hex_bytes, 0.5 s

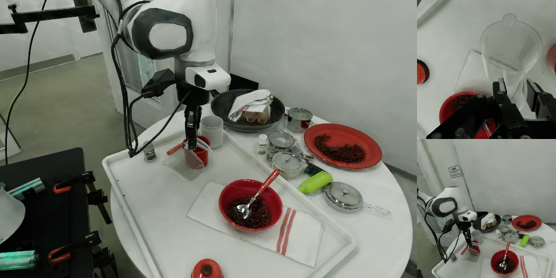R -40 399 503, -4 99 -14, 5 14 99, 24. Camera 587, 0 61 79, 100 0 0

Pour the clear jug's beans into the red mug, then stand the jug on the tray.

7FA59193384CB2748DFFE
